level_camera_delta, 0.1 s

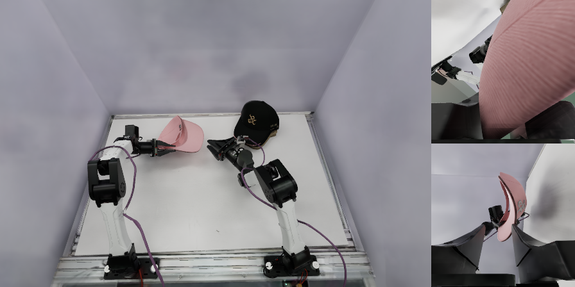R -28 859 583, -67 -11 73, -8 99 7, 47. L -202 856 557, 92 32 20, 2 -57 82, 15. Camera 985, 0 83 56, 100 1 0

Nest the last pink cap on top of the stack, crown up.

R501492501503499501499 L498465506517502496485
